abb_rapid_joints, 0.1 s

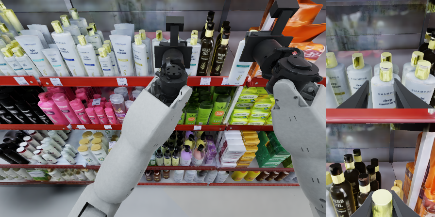R joints -28 -26 18 127 -51 -48 -48, 628 -179 848, 100 -1 -1, -1 -100 -1, 21. L joints 29 10 -29 -118 31 46 -44, 658 45 810, 100 -2 0, -2 -100 -1, 31. Torso joints -345. Base. Camera 157 62 1042, 68 2 -73, 2 -100 -1
T_ROB_R: MoveAbsJ [-28.2,-26.1,18.4,127.4,-51.0,-47.6,-48.2], vmax, fine, tool0;
T_ROB_R: g_MoveTo 21.4;
T_ROB_L: MoveAbsJ [29.2,10.0,-29.2,-117.9,30.8,46.1,-44.5], vmax, fine, tool0;
T_ROB_L: g_MoveTo 31.3;
Set_torso [-345.0];
Set_base [0.0,0.0,0.0];

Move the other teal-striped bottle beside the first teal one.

T_ROB_R: g_MoveTo 10.4;
T_ROB_L: MoveAbsJ [27.5,11.5,-27.4,-120.4,32.5,46.4,-42.0], vmax, fine, tool0;
T_ROB_L: g_MoveTo 31.0;
